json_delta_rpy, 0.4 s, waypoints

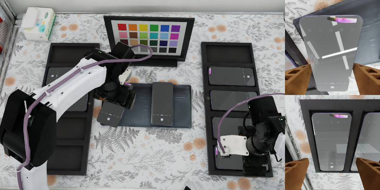R 171 -295 66, -1 0 -100, 100 -2 -1, 88. L 341 112 65, 2 0 -100, -30 -95 0, 75. Camera -6 -3 863, 42 3 -91, 2 -100 -2

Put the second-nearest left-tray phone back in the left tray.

{"right": {"rotation": {"roll": 0.0, "pitch": 0.0, "yaw": 0.1}}, "left": {"position": {"x": -32.3, "y": 76.2, "z": 23.3}, "rotation": {"roll": 0.7, "pitch": -2.0, "yaw": -32.5}, "grip": 0.64}}
